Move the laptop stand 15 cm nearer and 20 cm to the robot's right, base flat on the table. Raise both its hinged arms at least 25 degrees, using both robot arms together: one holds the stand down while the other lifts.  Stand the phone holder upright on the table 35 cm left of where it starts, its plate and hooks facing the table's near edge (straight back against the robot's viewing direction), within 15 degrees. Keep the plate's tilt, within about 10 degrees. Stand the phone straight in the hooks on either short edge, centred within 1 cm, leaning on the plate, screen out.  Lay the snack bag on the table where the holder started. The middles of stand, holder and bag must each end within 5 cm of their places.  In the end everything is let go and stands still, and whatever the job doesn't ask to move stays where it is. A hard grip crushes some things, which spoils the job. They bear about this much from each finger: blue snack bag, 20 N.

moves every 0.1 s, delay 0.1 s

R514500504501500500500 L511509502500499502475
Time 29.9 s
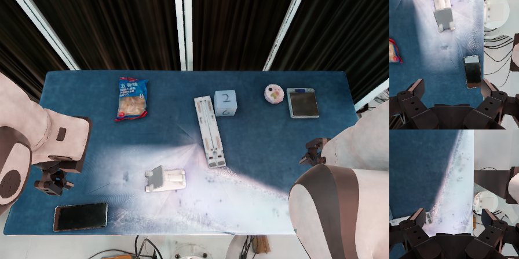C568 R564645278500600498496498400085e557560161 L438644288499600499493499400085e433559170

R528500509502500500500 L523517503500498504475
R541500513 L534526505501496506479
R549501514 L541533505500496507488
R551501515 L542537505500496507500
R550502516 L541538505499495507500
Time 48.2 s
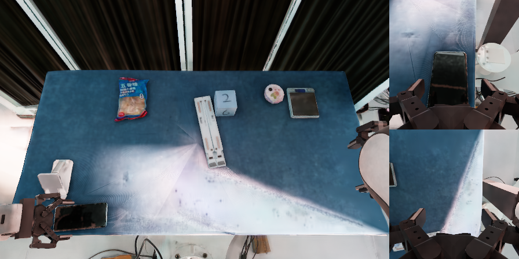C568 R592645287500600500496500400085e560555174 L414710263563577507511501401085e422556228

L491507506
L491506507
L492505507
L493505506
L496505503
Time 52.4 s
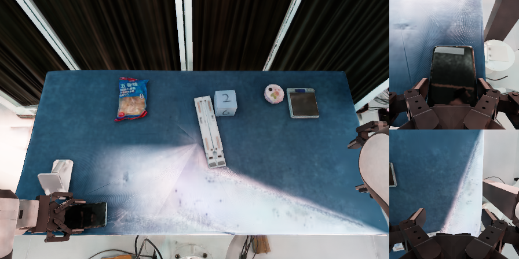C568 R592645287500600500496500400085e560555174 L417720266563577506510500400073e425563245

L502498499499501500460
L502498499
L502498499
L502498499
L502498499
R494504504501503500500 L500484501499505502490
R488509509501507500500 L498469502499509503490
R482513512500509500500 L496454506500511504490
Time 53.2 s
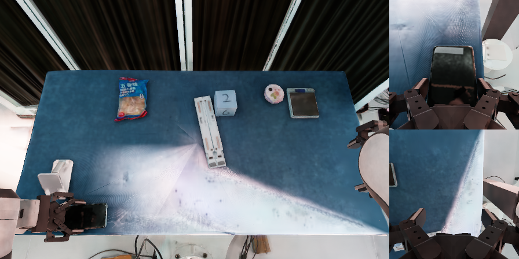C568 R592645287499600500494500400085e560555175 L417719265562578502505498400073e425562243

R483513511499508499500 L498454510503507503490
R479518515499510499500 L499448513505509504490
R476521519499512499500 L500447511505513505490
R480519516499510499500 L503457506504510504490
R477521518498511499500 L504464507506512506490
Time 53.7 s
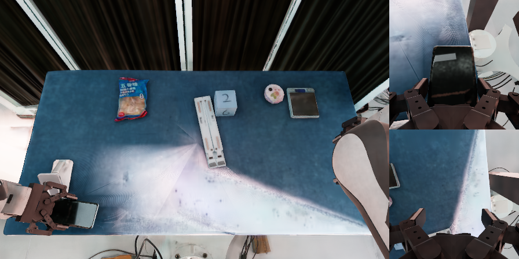C568 R584650292499600502481501402085e559554178 L412706268554583489486496401073e424555226

R475523521498514500500 L504472505506515507490
R470526524499516500500 L502479504506518510490
R467528526499517500500 L501484507507520511490
R466529527498517499500 L500487507508521512490
R466529527498517500500 L499489507508521512490
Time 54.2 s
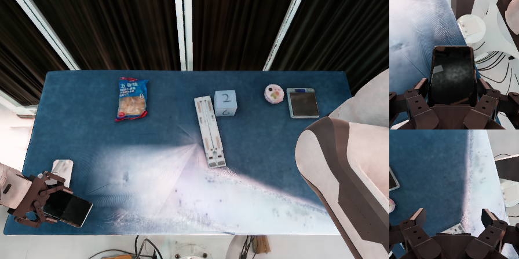C568 R573657299499600502463501407085e559552186 L410698271540590482462498407073e422553212

R467528529498518500500 L498489506509521512490
R467527530498518500500 L497489506510521511490
R467527531498518500500 L496489506511521511490
R466527532498517500500 L496489506512521510490
R465528532498517500500 L495488505513521509490
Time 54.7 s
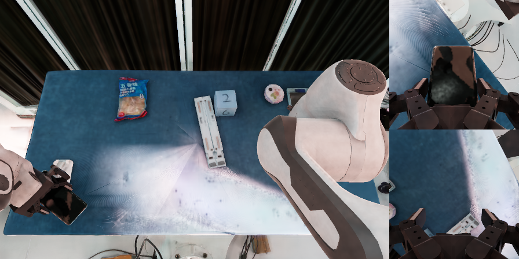C568 R561667307500600502443501418085e558552198 L407696276518596481436497423073e423553207

R465529532498517501500 L494488504514522508490
R465529533498517501500 L493488503515523507490
R465530533498518500500 L493488503515523506490
R465530533498518500500 L494488503516523506490
R465530533499517500500 L494488504516523505490
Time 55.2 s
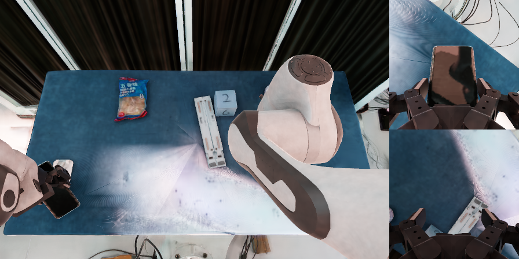C568 R547675315499600501425500434085e557553212 L404694280502600491417497445073e423553201

R466530533499516499500 L494488504517524505490
R467531533499516498500 L494488504517524504490
R467531533498516498500 L494488503517524503490
R467531534498517498500 L494488503517524502490
R467532534499517499500 L492490505517524501490
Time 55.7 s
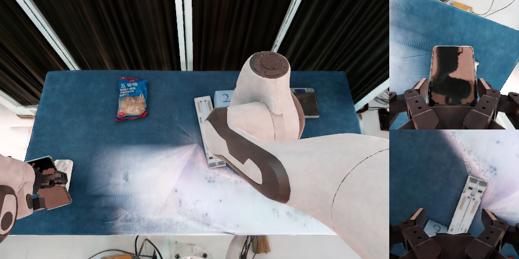C568 R534684324499600501412499453085e555558226 L401691284495599510404498473073e423553195

R467532535499516499500 L491492507518523500490
R469536533499515499500 L487502513515519499490
R472538531499514498500 L486512519512514499490
R482531525499510498500 L490513516507509499490
R489533521499507498500 L491514512503504500490e482501529
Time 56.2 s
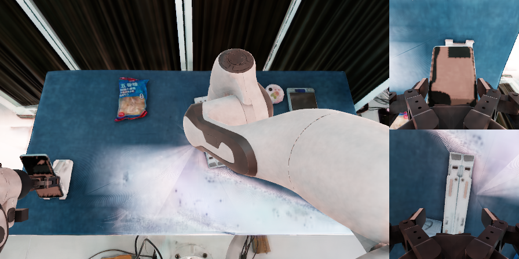C568 R521694332498600500404498473085e552564239 L396691289499596529400500497073e418554194

R494532518499505498500 L491510510e487501523
R496532516500503498500 L490507509
R498527513500502498500 L492503507
R499525511 L494501505
R500522509 L496500503
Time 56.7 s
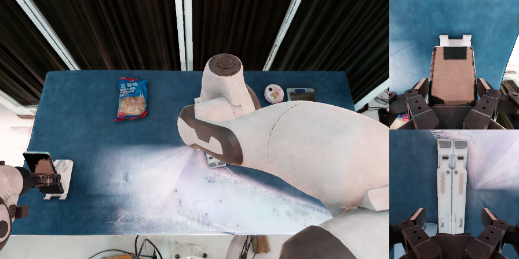C568 R517703336498600500402498481085e550570246 L394695292500596529400500501073e414554202

R501520509 L497500501
R502519508 L498499501
R502519508 L498499500
R502518507 Le492502495
R502518507 Le492502495
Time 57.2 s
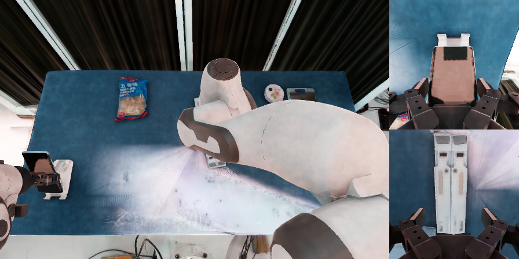C568 R517707336498600500402498481085e549572249 L393695292499595530400499500073e413555203

R502516507
R502513507 L502498502
R502511507 L503498502
R502509506 L503498501
R502508506 L502498500
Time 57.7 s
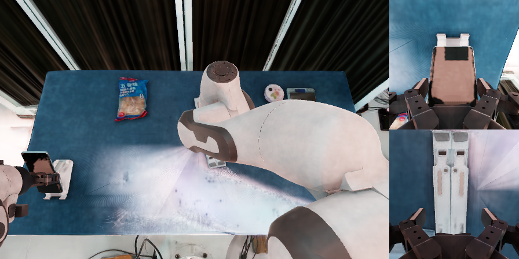C568 R517710336498600500402498481085e549574251 L393695292499595530400499499073e412555203

R502508506
R502508506
R502507505 L500501498
R501505504 L500501498
R501503502 L500502498
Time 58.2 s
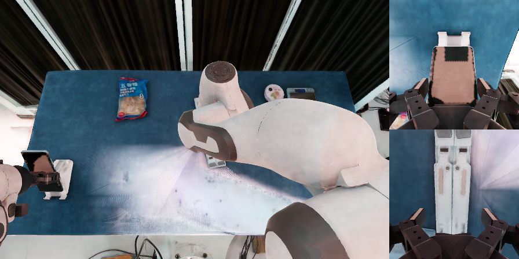C568 R517711338499600500402499480085e548575252 L393695293500595531400500499073e412555202

L500501498
L500501498
R500498499 L500501498
R500498498
R500498498
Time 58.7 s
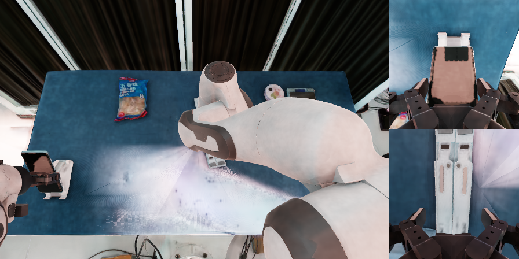C568 R517712338500600500402500480085e548576253 L393695293500595530400500499073e411555202

R500498498
R500498498
R501498498
R501498498
R501498498
R501498498
R501498498
R501498498
R501499498
R501499498
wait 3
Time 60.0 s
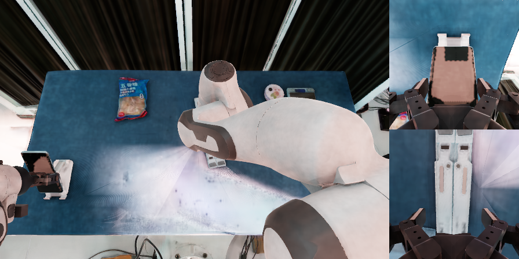C568 R517712338500600500402500480085e548575253 L393695292500595530400500499073e411555201

R500501499 L501503499
R500502499 L500505497
R500503499 L500508495
R500504500 L500510494501500500490
R500504501 L501511495
R500505501 L501511496
R499506502 L500512497502498501490
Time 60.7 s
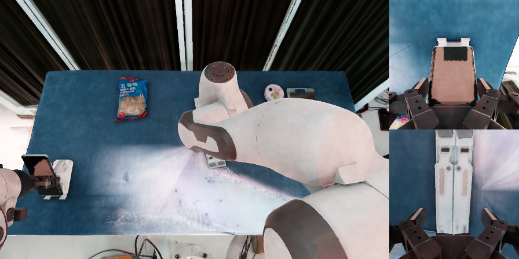C568 R518712337500600499402500480085e548575253 L393697290501595530400501501073e410555202

R499506502 L498511498502498502490
R499508503 L497510499501498502490
R499511503 L496509500501498503490
R498512504501501500500e493507506 L495507501501498503490
R498515504e492509507 L495505501501498503490
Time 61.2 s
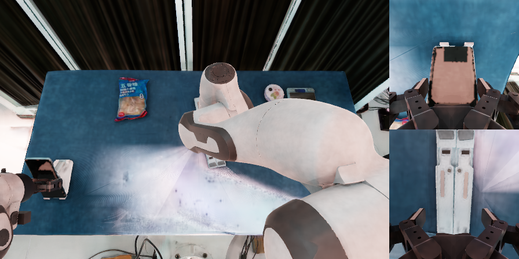C568 R518713337500600499402500480085e548575253 L394700289502595531400503500073e409556205

R497517505 L494503501501499503490
R495517505 L494502501501499503490
R495518506 L494501501501498503490
R495518506 L494501502501498503490
R495517506 L496501501501499503490
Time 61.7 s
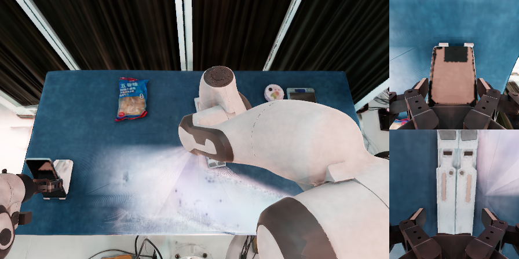C568 R519716336502600499402502480085e547576253 L394700289502595531400502500073e409556206

R495515507 L497502501
R494512507 L498503500
R494510507 L499503500
R494509508 L500503501
R494508508 L501502501
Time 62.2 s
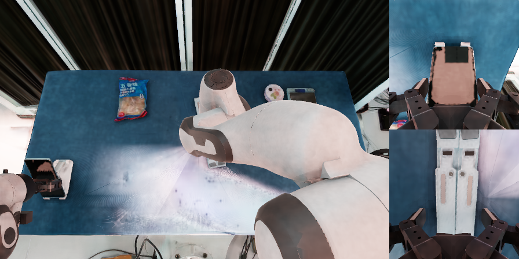C568 R519718336502600498402501480085e547578254 L393701290499595532400499499073e411555210

R495508508 L501502502
R495508507 L501502502
R496506506 L501502502
R497503505 L501502503
R498501503 L501502503
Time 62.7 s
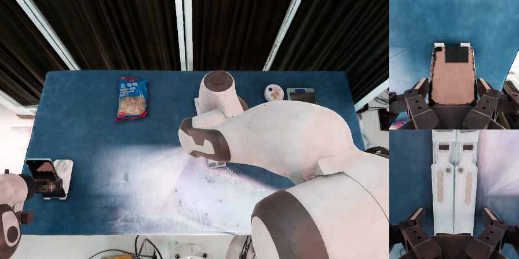C568 R518720337501600500402501481085e546579256 L393702290499595532400499499073e411556212

R499499502 L501501503
L501501504
R501498499 L501501504
R501499498e495498497 L501502504
R500500500 L500500500
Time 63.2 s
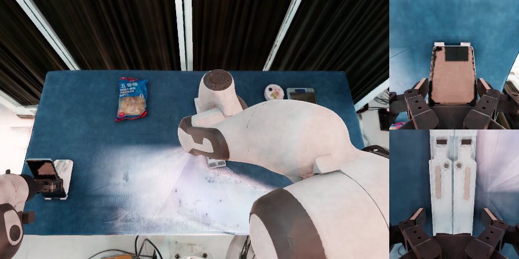C568 R518720338500600500402500482085e546580256 L393703290499595532400499499073e411556214

R500500500500500500500 L500500500
hold
hold
hold
hold
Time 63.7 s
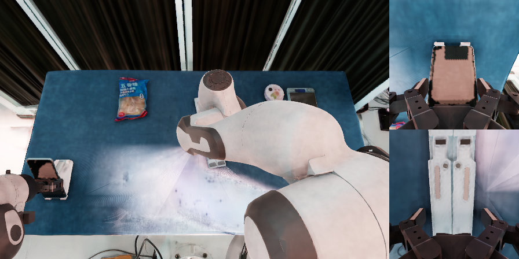C568 R518720338500600500402500482085e544580256 L393703290499595532400499499073e411556214

hold
R501499499 L500500500500500500514
R502498498500499500500 L500500500500500500512
R502498498 L500500500500500500512
R502498498 L501500499499500500506
R501498498500499500460 L501501499
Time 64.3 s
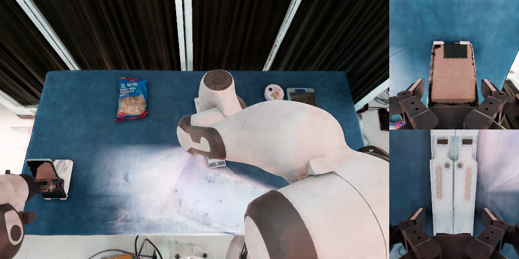C568 R518720338500600500402500481085e544580256 L392703290498595533400498499085e411556214

R501498497500499500460
R501498497500500500460
R501498498500500500460
R501498497500500500460
R501498497500500500460
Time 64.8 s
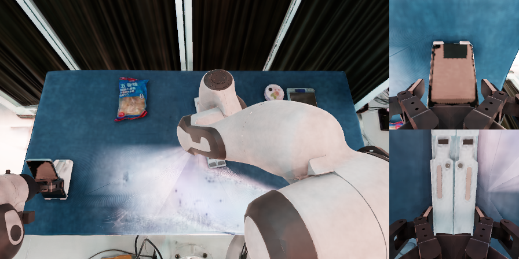C568 R518720338500600500402500481058e544580256 L392703290498595533400498499085e411556214

R501498497500500500460
R501498498500500500460
R501498498
hold
hold
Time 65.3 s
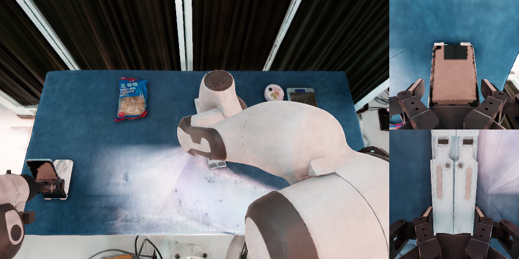C568 R518720337500600500402500481058e544579256 L393703290498595532400498499085e411556214

hold
hold
hold
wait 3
R499488493500494500490 L500498501
R498475485500488500490 L500497501500500499500
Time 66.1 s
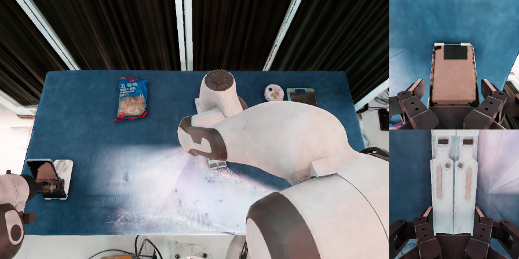C568 R518720337500600500402500480058e545578255 L393703290498595532400499499085e411556214

R499466478500484500490 L499496500
R506466468500480500490 L499495500
R513470460499476499490 L500493501
R523477455499473498490 L501492502
R529482454499472498490 L501492502
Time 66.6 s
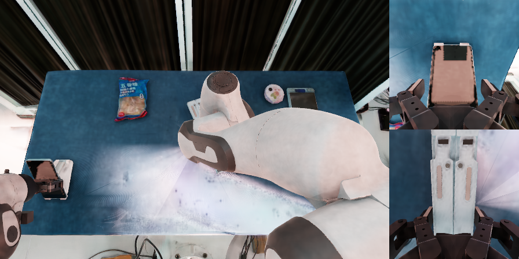C568 R518710330498600501409499459058e548571247 L392702289498595531400498499085e412555212

R536487459500473498490 L502491502e490502481
R540490464500474499490 L502491503e488502479
R539494473501479499490 L502477504
R535496480501482499490 L502463505500500497500
R530497485501485499490 L503450506e483515403
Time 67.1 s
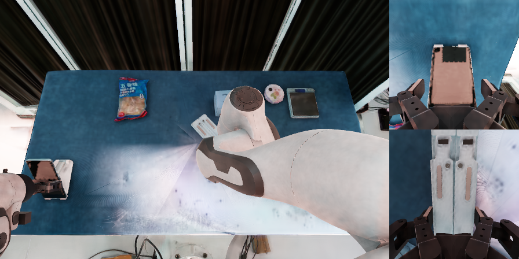C568 R531707317499600499425499433058e554563238 L392700288497596528400497499085e412555206

R520497490501489499490 L501449508503500497500
R519497491501489499490 L504445512503498497500
R520497492501489499490 L509446513502495497500
R524497491501488499490 L514445516500494497500
R521497493501490499490 L514454515500495497500
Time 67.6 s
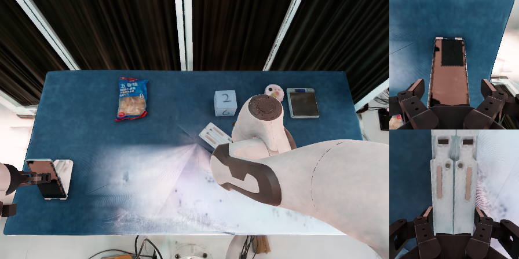C568 R540707312499600499436499423058e557561234 L391685290496597523400497495085e410558185

R528497490501487499490 L518472523500489496495
R533498488501484500490 L521489531499483496495
R540498485501482500490 L525502538498479496500
R544498483501481500490 L526510544496477498500
R544497482501481500490 L524513549496476499500
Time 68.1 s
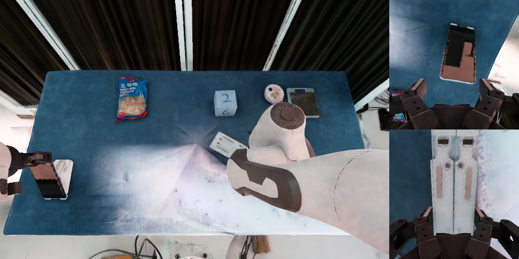C568 R552708308500600499451499413058e560560232 L397676298495598521403500477080e410558184

R542497482501481500490 L521514553496475500500
R536508485501483500490 L519515554497475500500
R530519488501485500490 L517514555497475500500
R518526493500490500490 L516514555498475500500
R509529498500494500490 L515513555498475500500
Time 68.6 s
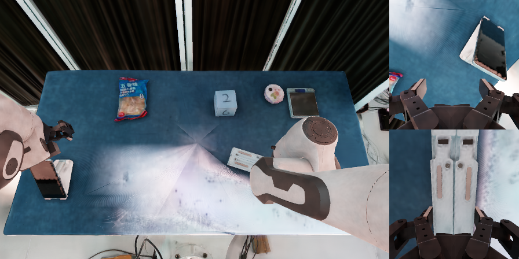C568 R567710301500600500470500405058e565559229 L406680313493599512415500447080e420554209

R503527503500497500490 L515513555498475500500
R501524506 L515513554498475500500
R502520507 L515512553498475500500
R502517508 L515512553498475500500
R502513509 L515511553498475499500
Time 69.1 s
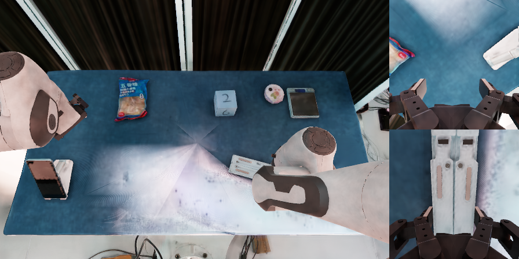C568 R568718299499600500474500404058e567562235 L413685330493600507437500423080e436556231

R501509510 L515510553498475498500
R501507511 L515510553498474498500
R501505511 L514510554499474498500
R501505510 L514509555499474497500
R501505510 L514509555500475497500
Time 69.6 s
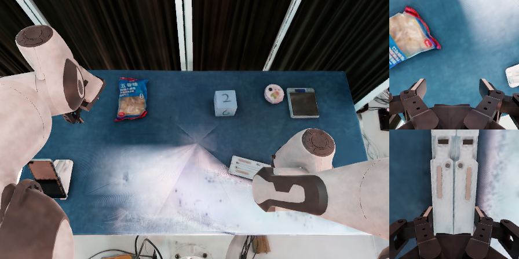C568 R569719299499600500474500403058e568563237 L421689345495600500465499406080e449565247

R500505508 L514509556500475497500
R500504506 L514510556501475497500
R500503503 L513518551501478497500
L510524544502482497500
L505522534502488498500
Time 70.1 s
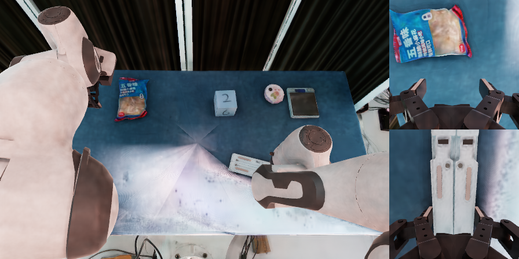C568 R569720301500600500474500403058e568564239 L427695361499600498496498400080e454576259

L501521525502493499500
R500500498 L500517519502497499500
R500500498 L500513516503498499500
R500500498 L499510515504499499500
R500500498 L499507515504499499500
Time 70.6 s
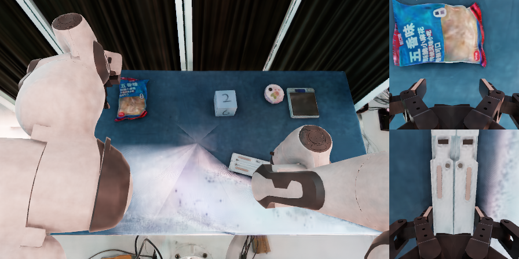C568 R569720301500600501474500403058e568564239 L428706364500600496504496400080e456585266

R500500498 L498502515505500499500
R500500498 L498501516505500499500
R500500498 L498500516505500500500
R500500498 L498501516506500500500
R500500498 L498503516506500500500
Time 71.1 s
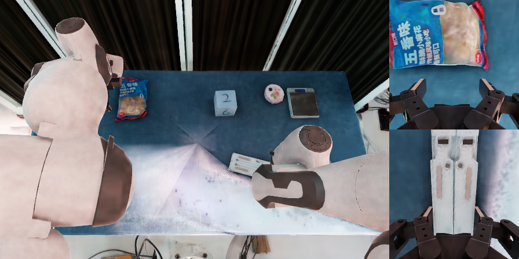C568 R569720301500600501474500403058e568564239 L429709364500600494505494400080e456587268

R500500498 L498502515506500500500
R500500498 L498499515505501500500
R500500498 L497496515505501500500
R500500498 L497494516506501500500
R500500498 L497493515506501499500
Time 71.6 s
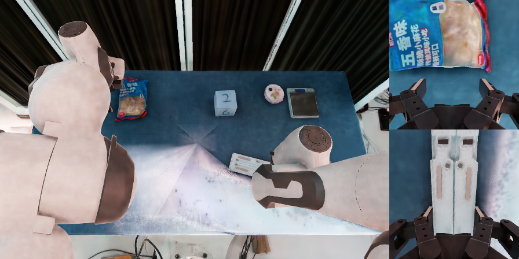C568 R569720301500600500474500403058e568564239 L429712364500600494505494400080e456588269

R500500498 L498493515506501499500
L498494512504501499500
L499495508503501500500
L499498504
hold
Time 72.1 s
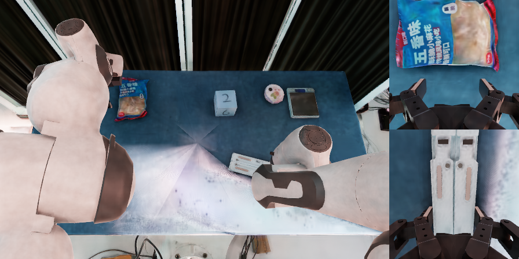C568 R569720301500600500474500403058e568564239 L428710368500600499505499400080e456589269

hold
hold
L500500498
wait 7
L499500498
L499500498
hold
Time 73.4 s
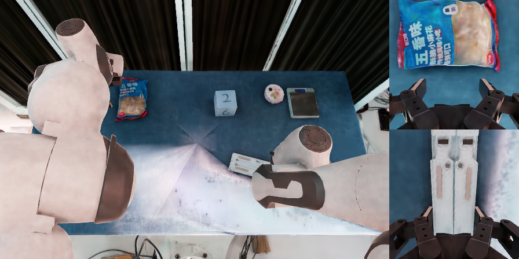C568 R569720301500600500474500403058e568564239 L428710368500600500505500400080e456589269

hold
hold
hold
hold
R500500498499500500527 L501512501
R500500498499500500527 L501524502
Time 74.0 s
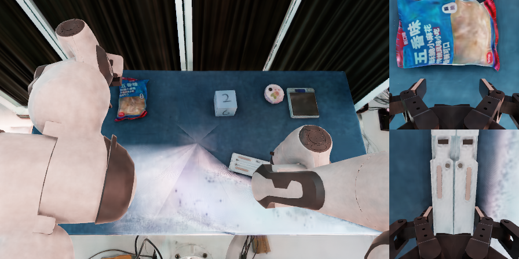C568 R569720301500600500474500403058e568564239 L428710368500600500505500400080e456589269

R507487496500500503527 L501528502
R514473497503500507520 L502529503500499499500
R521460497504499510511 L503525504
R521460497505499509500 L502517506
R529467493506498511500 L502509507
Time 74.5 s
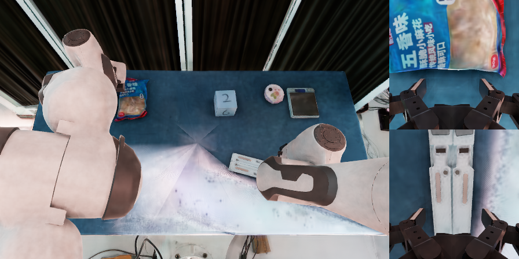C568 R572716300493600500472498404085e571562235 L428719367499600499506499400080e458592271

R533477490507498515500 L502504508
R539485488508498519500 L502502509
R544489488509498521500 L503502509
R545498492509498521500 L513502510500504498500
R542506498510498520500 L521502511500507498500
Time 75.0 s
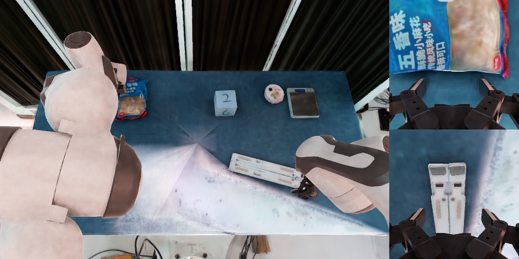C568 R586710294472596504472496404085e577560226 L428720367499600500506500400080e458593272

R528521505509498515500 L527502512499514499500
R515534510507499510500 L528502512499521500500
R504530513505499505500 L526502511499525501500
R500521514504499503500 L524501510498527501500
R502510514505500500500 L521501508498528502500
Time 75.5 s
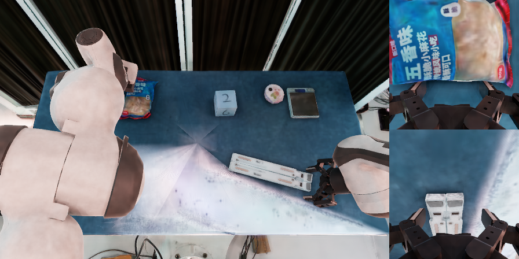C568 R594717291457590508474496404085e589564228 L438720372501600501487501401080e458595272

R505502514505500499500 L520501507498528502500
R506499513505500498500 L519500505498528502500
R505499512505500498500 L519500504498527501500
R503499510504500499500 L519500502498527501500
R501500506 L519500500498527501500
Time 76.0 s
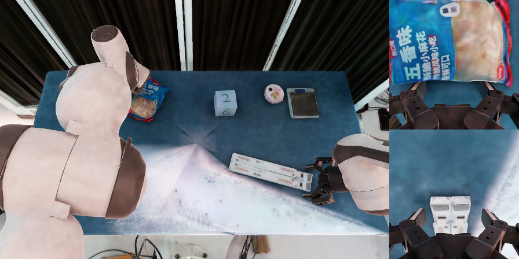C568 R595718293457590510474498404085e591566230 L447720374501600501455502411080e459596273

R500501503 L520500498498527502500
L522499496498528502500
L523498493498528502500
L524497490498528501500
L525496484499528501500
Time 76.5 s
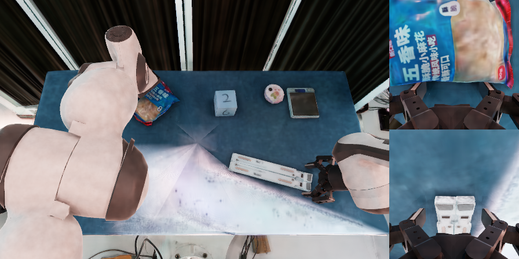C568 R595718294457590512474500403085e591566230 L456721374501600500428501431080e460596273

L526494479499529501500
L526493470499528501500
L526492461499528502500
L524491452499525502500
L522491446499523502500e497462475
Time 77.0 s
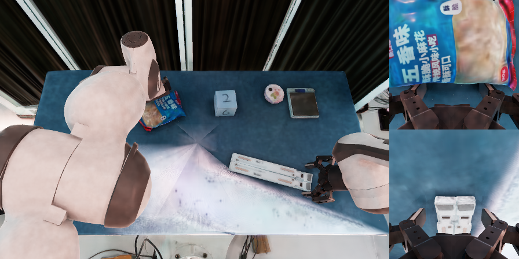C568 R595718295457590512474500403085e592566230 L467722369501600500409501459080e461593271

L518491442499520501500e496461473
L515491439499517501500
L510491437499514501500
L508491436499512501500
L507491435499510501500
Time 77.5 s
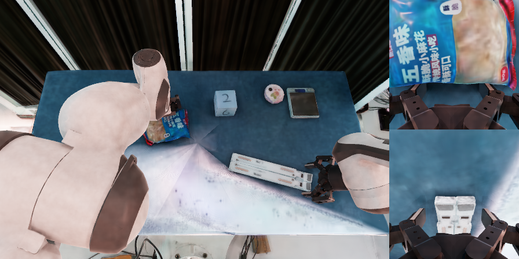C568 R595718295457590512474500403085e592566230 L475722354501600500402501479080e462585264

L505491436499509501500
L504491436500507502500
L503491436500506502500
L502491436500504501500
L501491438
